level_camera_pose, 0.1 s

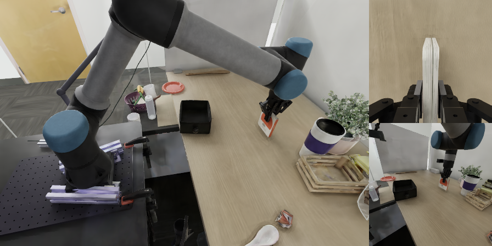R 351 485 579, 0 100 0, 98 0 21, 13. Camera 577, 0 67 75, 100 0 0
R588621395500600500598500521013

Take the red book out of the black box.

R588623395499600500598501521000
